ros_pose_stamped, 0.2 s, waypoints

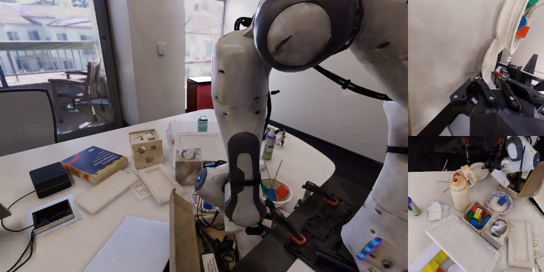R 245 7 37, -40 -64 -66, -12 -67 73, 30. Camera 36 535 641, 66 -59 -46, -66 -75 4
pose: {position: {x: 0.2451, y: 0.0065, z: 0.0371}, orientation: {x: 0.899, y: -0.137, z: -0.164, w: 0.381}}
gripper: {position: 0.0305}

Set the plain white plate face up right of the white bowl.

pose: {position: {x: 0.2470, y: -0.0004, z: 0.0491}, orientation: {x: 0.873, y: -0.141, z: -0.162, w: 0.438}}
gripper: {position: 0.0304}
